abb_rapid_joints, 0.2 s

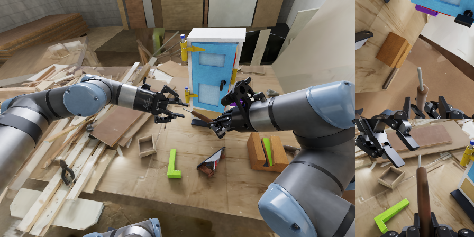R joints -43 -69 -127 -28 97 -7, 404 -16 339, 39 61 -69, 84 -54 0, 16. L joints -67 -76 -112 -108 28 2, 438 88 364, 15 -89 -43, 51 -30 81, 40. Camera 73 6 734, 65 19 -74, 17 -98 -10
T_ROB_R: MoveAbsJ [-42.9,-69.0,-126.7,-28.4,97.5,-7.3], vmax, fine, tool0;
T_ROB_R: g_MoveTo 16.4;
T_ROB_L: MoveAbsJ [-67.3,-75.7,-111.8,-108.2,28.3,1.8], vmax, fine, tool0;
T_ROB_L: g_MoveTo 39.8;

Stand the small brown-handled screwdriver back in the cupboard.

T_ROB_R: MoveAbsJ [-47.7,-65.9,-125.6,-33.2,100.3,-2.4], vmax, fine, tool0;
T_ROB_R: g_MoveTo 0.2;
T_ROB_L: MoveAbsJ [-64.7,-75.5,-109.9,-114.5,29.5,6.6], vmax, fine, tool0;
T_ROB_L: g_MoveTo 40.1;
